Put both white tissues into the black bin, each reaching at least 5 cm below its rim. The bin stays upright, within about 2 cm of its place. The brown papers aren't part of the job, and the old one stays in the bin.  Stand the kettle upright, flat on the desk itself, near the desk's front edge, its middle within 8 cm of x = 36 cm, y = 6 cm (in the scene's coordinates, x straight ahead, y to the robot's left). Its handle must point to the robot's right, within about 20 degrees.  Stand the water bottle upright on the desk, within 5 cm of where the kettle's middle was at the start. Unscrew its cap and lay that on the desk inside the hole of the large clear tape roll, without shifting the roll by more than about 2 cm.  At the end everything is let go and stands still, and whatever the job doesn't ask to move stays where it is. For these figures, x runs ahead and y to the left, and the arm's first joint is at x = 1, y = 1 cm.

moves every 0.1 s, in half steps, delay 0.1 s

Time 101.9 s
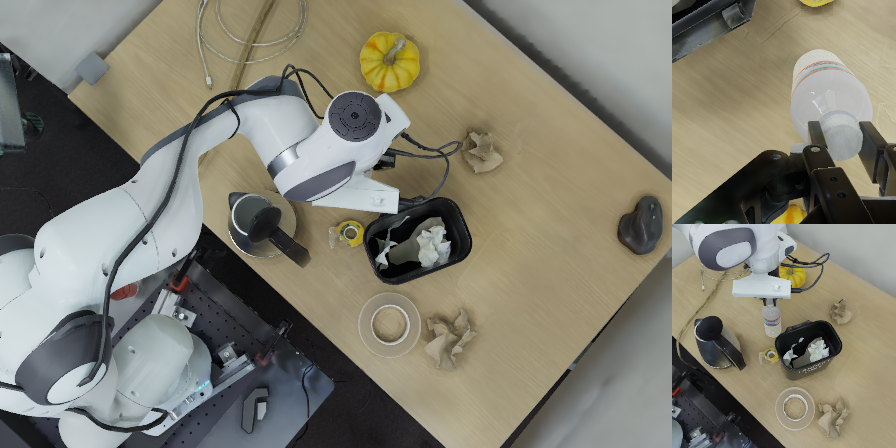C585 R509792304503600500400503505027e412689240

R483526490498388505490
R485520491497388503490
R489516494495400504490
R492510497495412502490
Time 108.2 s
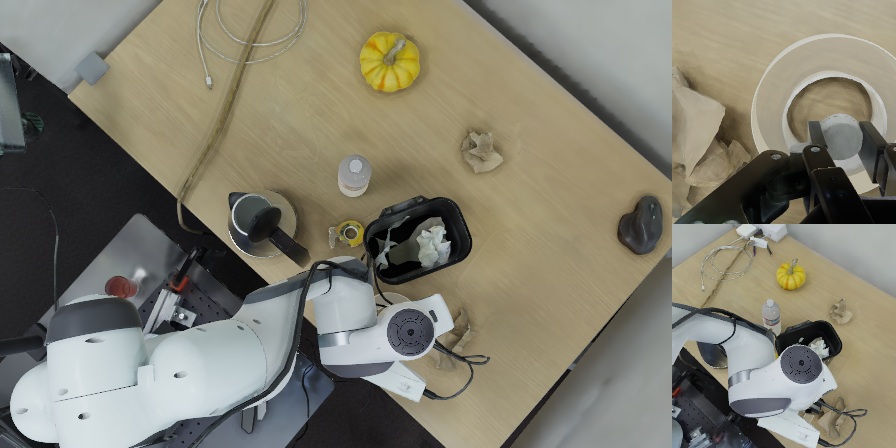C585 R526824229500600497408501540027e434686217

R501512506506504499490
R500504496e506502480
R500502491493502499490e501500493
R500502489493502499490
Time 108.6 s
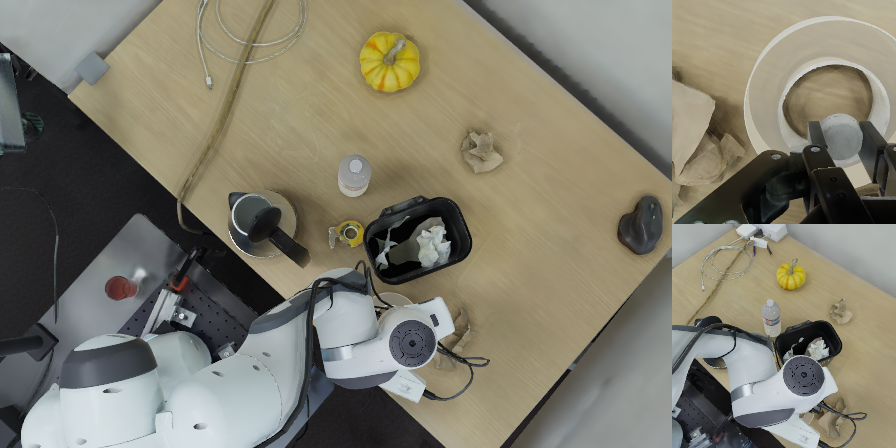C585 R526826230500600502409499541027e437687208

R497502493
R498502495
R498502496
R497502497
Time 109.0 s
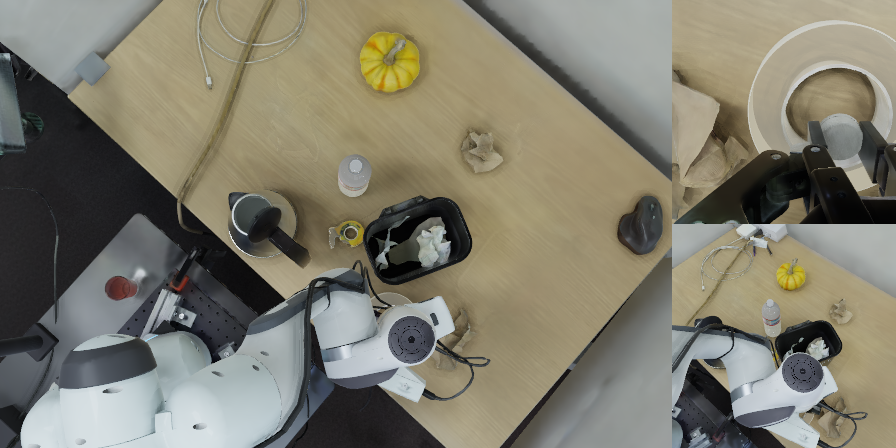C585 R527826230500600500409500541027e437687208

R497502497
R497502497
R497502497
R497516497
R495530498
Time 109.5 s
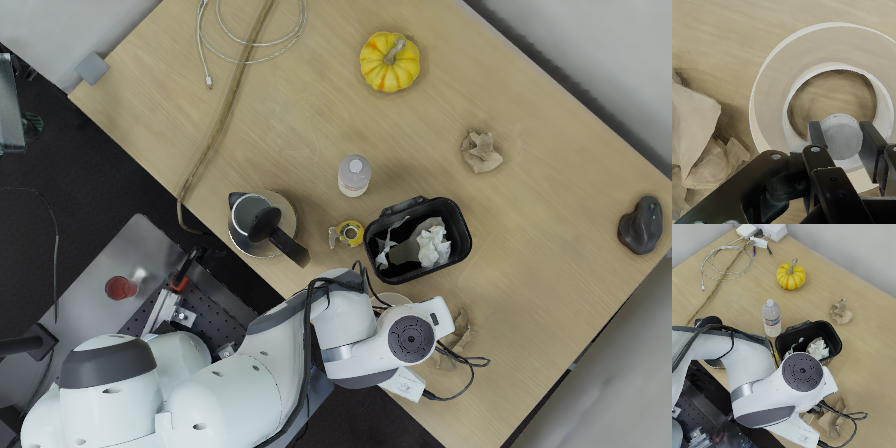C585 R527826229501600499409501541027e437687207

R495546502
R495556513507500501490
R496558519510500502490
R497556519510500502490
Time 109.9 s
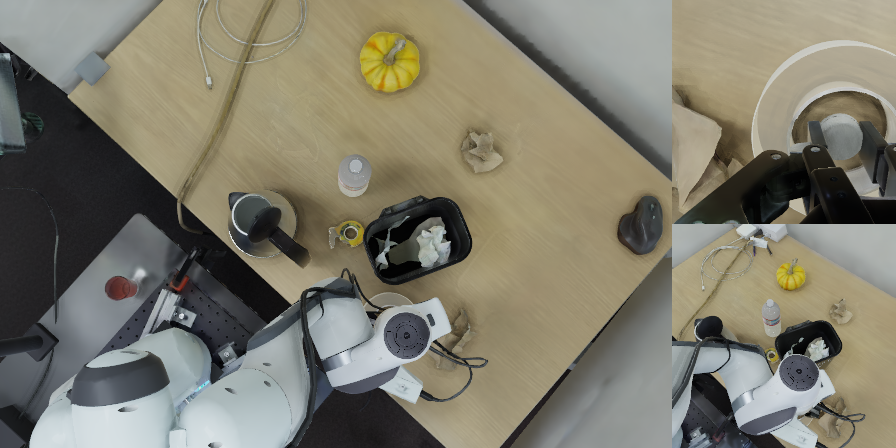C585 R526830227501600496409503541027e441689203

R503546516508500503490
R506536513
R509520511
R515506509
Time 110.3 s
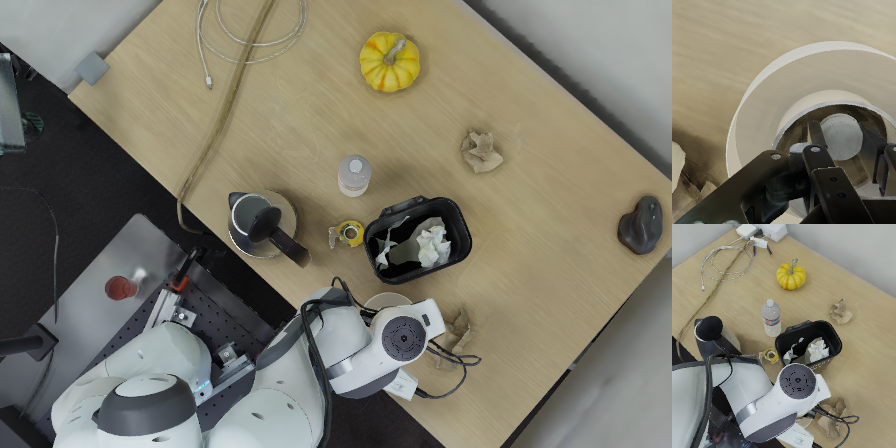C585 R524838228499600499409499541027e447692197

R500500500500500500490
hold
hold
hold
R500500500500500500514
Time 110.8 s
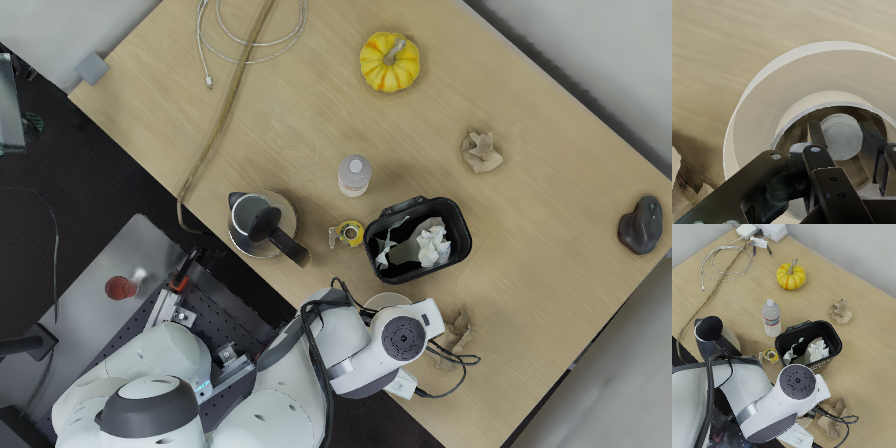C585 R524838228499600499409499541027e447692196

R500500500500500500509
R500500500500500500509
R500500500500500500505
hold
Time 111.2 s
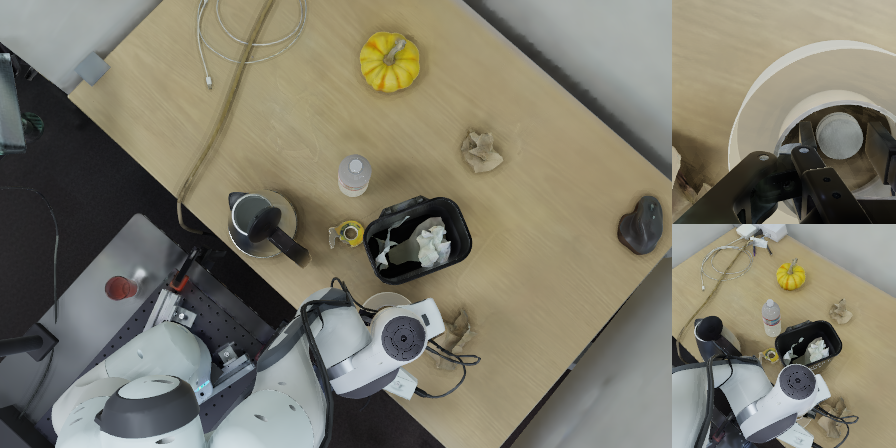C585 R524838228499600499409499541036e447692196

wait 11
R501488502
R501476502
R502462504
R502450499499498498500
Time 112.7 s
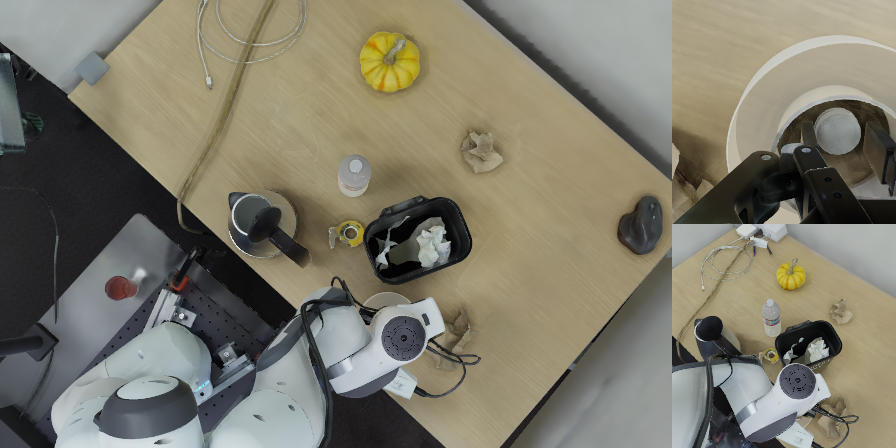C585 R524837230499600501409499542036e446692196

R500430489
R499426483493496499500
R493436475488496499500e430468568
R485434467483496501505e434480505
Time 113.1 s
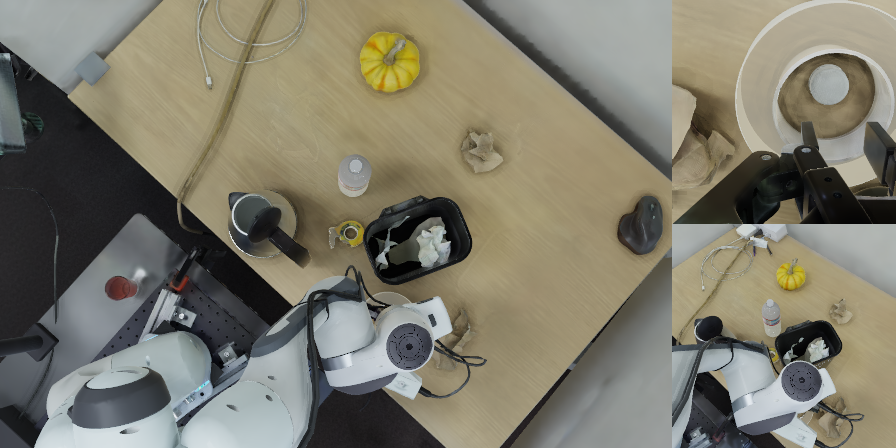C585 R526827233501600507410498543036e439689199

R483450471486498502505
R487424482495500502505
R490404493503500503523
R491384504508500503522
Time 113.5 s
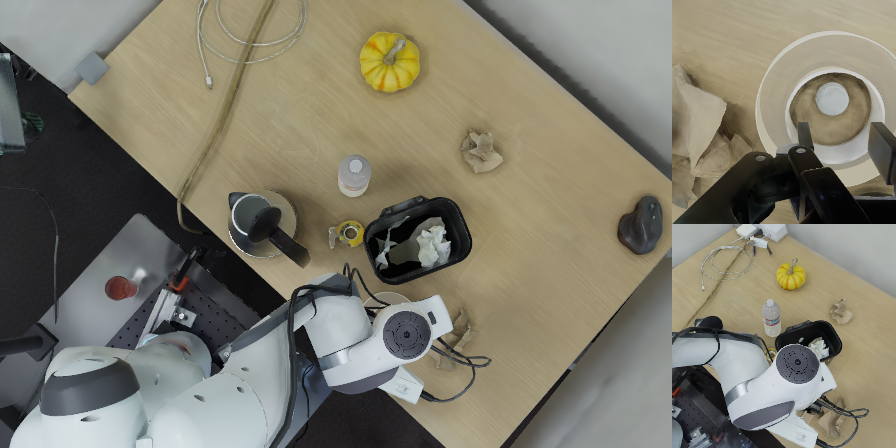C585 R525819229501600496409503541041e432686201

R490398507510500502530
R486420504508500503518
R483456501503500503508
R481482502
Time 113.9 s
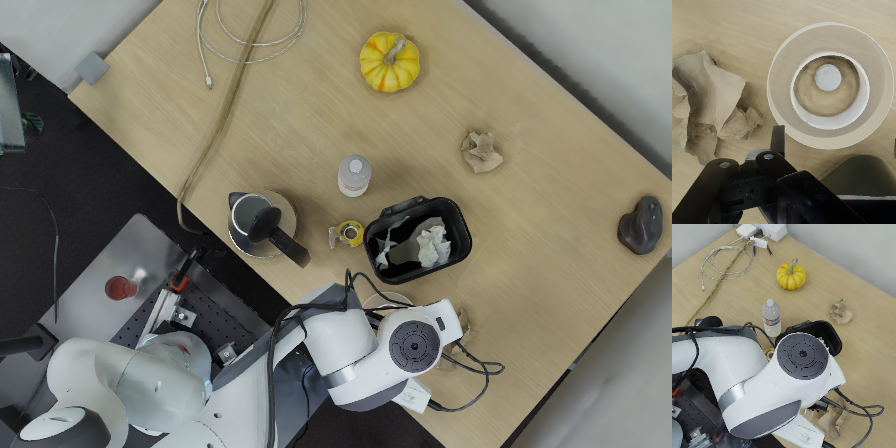C585 R527804229502600501409501542070e425688188

R481498502
R481504502495498504500
R483504501495498504500
R482506499496498506500
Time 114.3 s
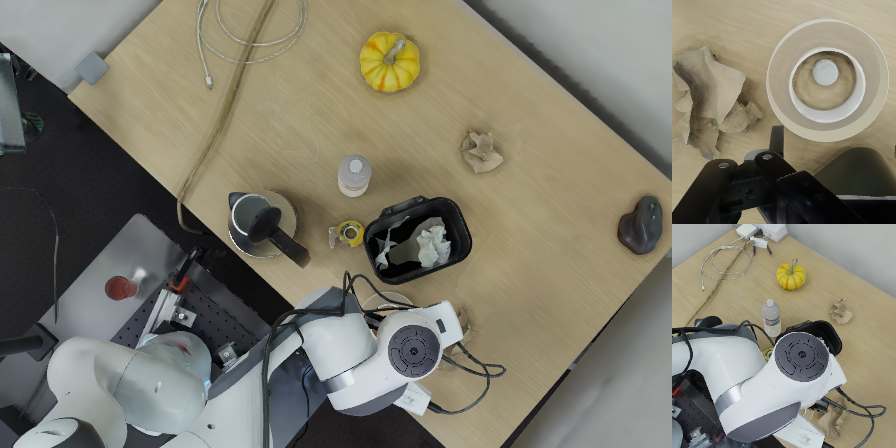C585 R526802229502600502409501542071e424688186

R485504500
R489504500
R495502502
hold
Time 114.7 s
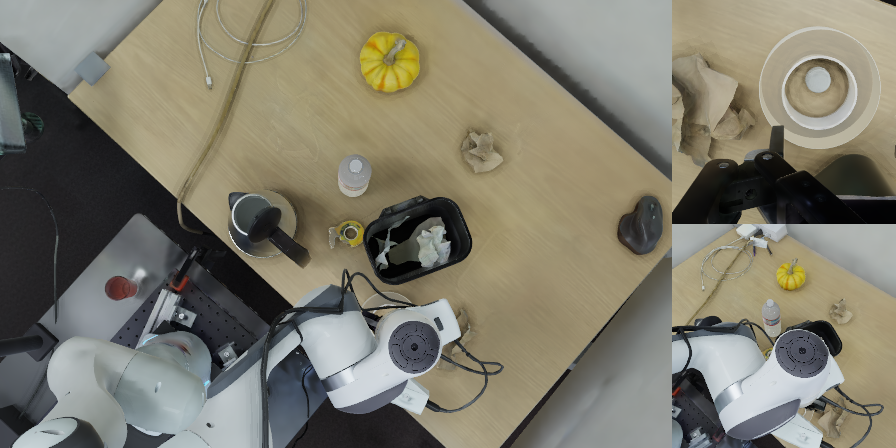C585 R525803229500600500409500541071e424688186

hold
hold
hold
hold
